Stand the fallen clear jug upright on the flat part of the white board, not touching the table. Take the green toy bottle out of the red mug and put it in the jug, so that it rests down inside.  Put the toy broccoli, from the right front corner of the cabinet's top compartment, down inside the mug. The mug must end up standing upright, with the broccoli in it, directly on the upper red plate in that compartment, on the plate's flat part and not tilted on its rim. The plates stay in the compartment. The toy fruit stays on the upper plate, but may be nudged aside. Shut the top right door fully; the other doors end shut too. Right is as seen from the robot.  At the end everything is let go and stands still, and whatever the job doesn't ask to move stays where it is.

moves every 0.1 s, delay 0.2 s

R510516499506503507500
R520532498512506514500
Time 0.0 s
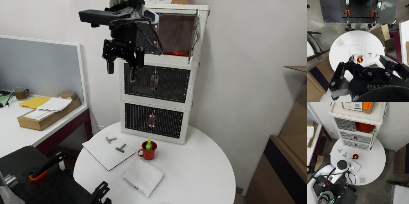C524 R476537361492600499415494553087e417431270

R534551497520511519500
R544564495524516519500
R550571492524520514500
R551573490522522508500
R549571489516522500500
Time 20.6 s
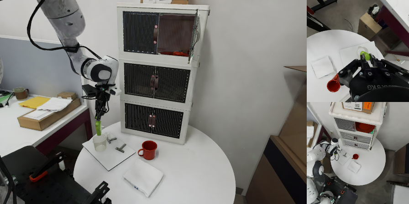C524 R428616428477596485443500582022e420471356

R499503502
R499503502
R500503502
R500503502
R501503502
R501502502
R501502503
R501501503
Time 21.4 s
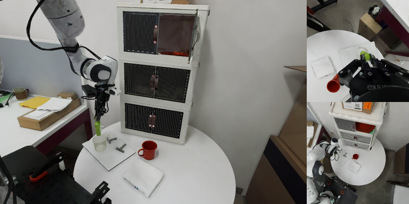C524 R427617428477596484443500582022e419471356

R501501503
R501500502
hold
hold
hold
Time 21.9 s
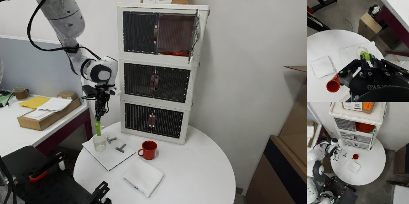C524 R427617429477596484443500582022e419472357

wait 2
R500511499
R500523497
R500535498
R500543500
R498546502
R496546504
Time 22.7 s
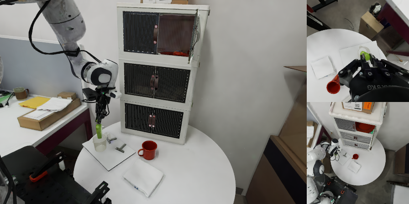C524 R429622427479596483443502582022e419475358

R496540506502500503490
R497535507502500503490
R497527508502500504490
R497521508503501504490
R497513508503501504490
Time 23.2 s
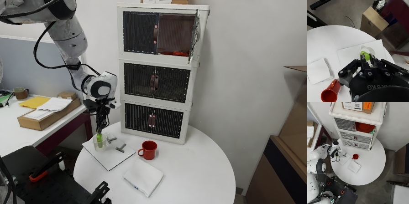C524 R429638426481596482443504582022e419486363

R497507507503501504490
R496502506502500504490
R496500505502500504490
R496500504502500504490
R496500503502500504490
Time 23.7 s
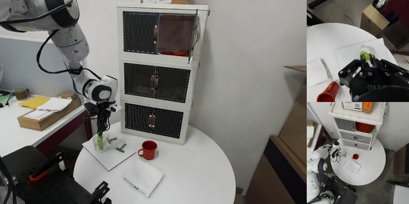C524 R429642427480596482443503582022e420490364

R497500502502500503490
R498500501
hold
hold
hold
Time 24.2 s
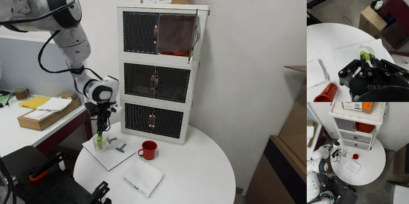C524 R428642428477596484443500582022e421490364

hold
hold
hold
hold
R501500498499500500514
R501500498499500500511
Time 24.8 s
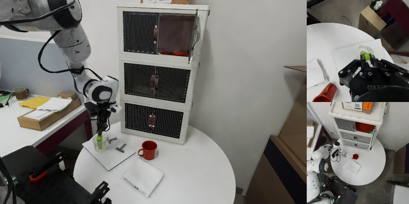C524 R428642428477596485443499582022e421490364

R501499498499500500511
R501499498499500500505
R502487499
R503474500
R508451499502499499500
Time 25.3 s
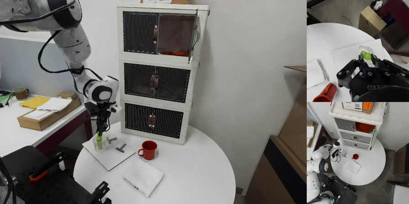C524 R428642428477596485443500582033e421489364

R512432495504497499500
R520417487510494499500
R527410479515491499500
R533409471518489499500
R535410466519489500500
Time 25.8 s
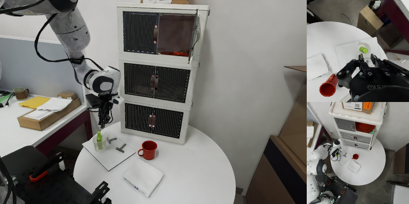C524 R433626431479597491440494580033e422478359

R536410464519489499500
R534411465519488499500
R531411467518488498500
R529411469517488496500
R527411471515489494500
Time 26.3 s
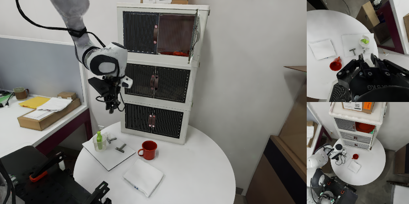C524 R448596423481598511430479568033e428452340

R527411472514490491500
R528411472512491487500
R529411473512492484500
R532412477511495479500
R533413480511498476500
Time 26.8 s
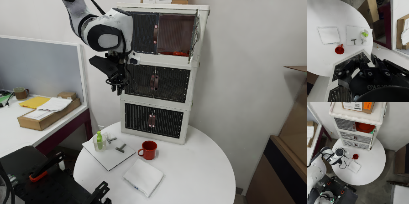C524 R461566415489596527420475555033e430435313

R538418488511500473500
R541423495511501470500
R547434507510502469500
R551443517509502469500
R555455528507502470500
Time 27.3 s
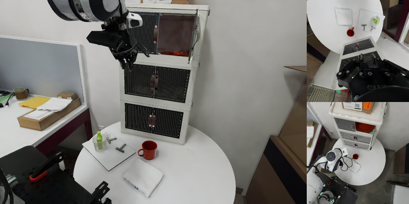C524 R475535411518590539413497549033e427430289

R559463537505502472500
R564471549504501473500
R568477558504501474500
R572482567504500475500
R575486572504499476500
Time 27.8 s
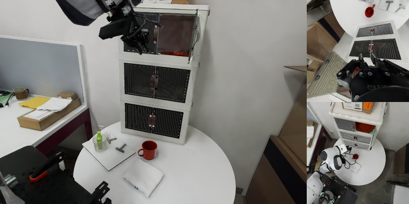C524 R494519418550574544418526551033e426430291

R577488575504499476500
R578488577505499476500
R578487576506499477500
R579487575507498478500
R568489568506499483500e543542555
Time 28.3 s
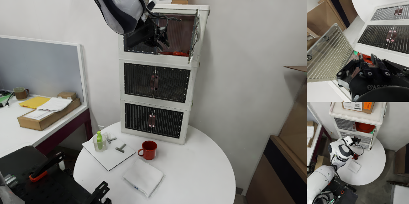C524 R515515436567557547426546549033e437434309

R557491562505499488500e539541547
R538492546504500493500
R525491531503499495500
R517491518502499495500
R512490511501500495500
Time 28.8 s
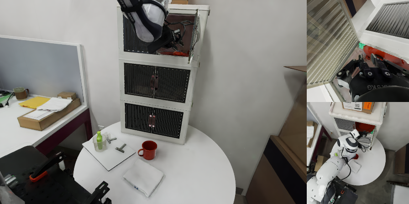C524 R536514457575543551434555551033e450446326

R510490507501500496500
R509491506501500496500
R508494505501500497500
R506498503
R504500502
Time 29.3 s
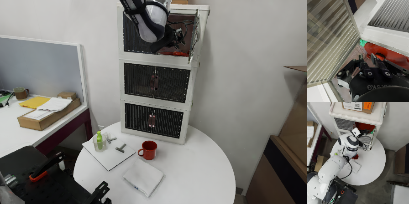C524 R538512460576540552435556551033e452448328

hold
hold
hold
R498499499
hold
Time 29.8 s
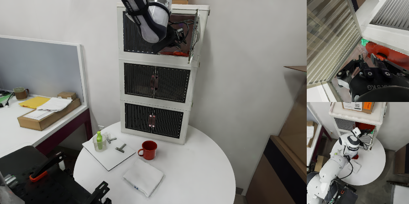C524 R540512461576539552436557551033e453450329

hold
hold
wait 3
R510507506500504500500
R520514514501508500500
R529521522501510501500
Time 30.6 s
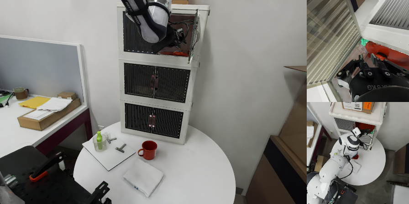C524 R540512461576539551436557552033e453450329

R533527530502511502500
R532528530502510502500
R530525528501508502500
R525519523500506502500
R520513519500504502500
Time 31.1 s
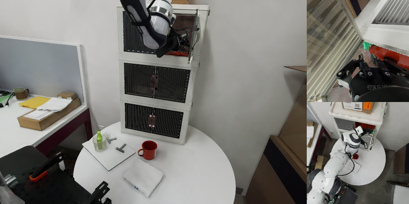C524 R550517465582538542443555561033e457458335

R513507514
R507505510
R504504507
R502504506
R501504505
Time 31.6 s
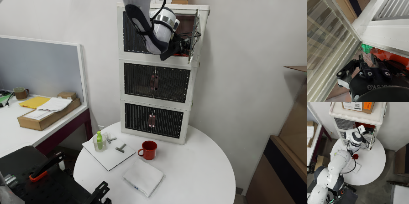C524 R555521469584537539446554565033e460465341

R500505504
R500505504
R500504503
R500502502
hold
